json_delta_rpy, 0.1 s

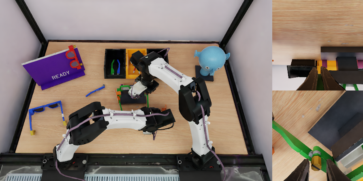R 329 -65 100, 1 0 -100, 69 73 0, 22. L 241 -77 64, 69 0 -72, -2 100 -2, 5. Camera -164 -6 964, 50 -1 -87, 0 -100 1

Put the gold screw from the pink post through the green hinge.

{"right": {"grip": 0.21}, "left": {"grip": 0.00}}
